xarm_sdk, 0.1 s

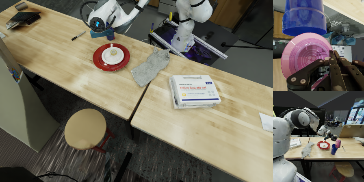R 502 -384 200, -42 -82 -38, 88 -47 4, 4. Camera 875 428 724, -32 -36 -88, -75 66 1
arm.set_servo_cartesian([502.1, -384.5, 200.4, 174.2, 67.2, 56.5])
arm.set_gripper_position(42)

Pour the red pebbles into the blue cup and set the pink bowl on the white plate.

arm.set_servo_cartesian([500.4, -396.9, 213.8, 181.2, 53.5, 62.9])
arm.set_gripper_position(4)
